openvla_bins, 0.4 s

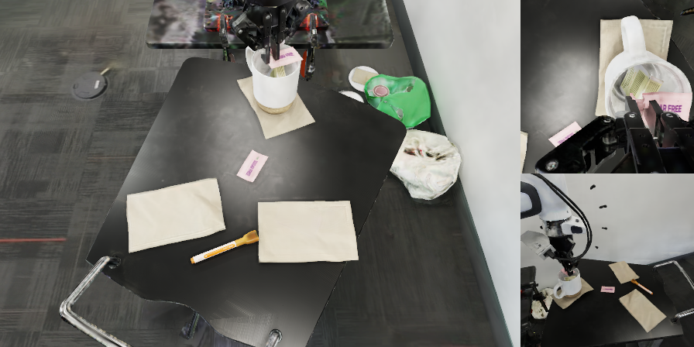R 17 -209 581, 2 45 89, 89 -41 19, 14. Camera 557, -1 -45 -89

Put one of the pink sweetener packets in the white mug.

129 134 144 128 128 128 0
